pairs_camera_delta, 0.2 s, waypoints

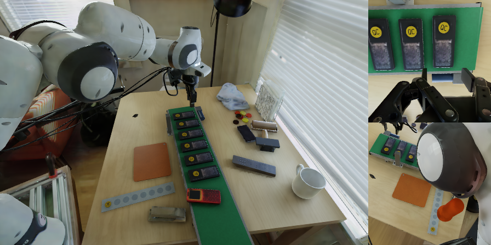R 34 -104 906, 3 74 67, -19 -65 73, 60. Camera 679, -2 -74 -68

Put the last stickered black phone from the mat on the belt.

position x=+20 y=-22 z=-30 rotation rx=+0.4 ry=-1.1 rz=-0.3 grip=-1
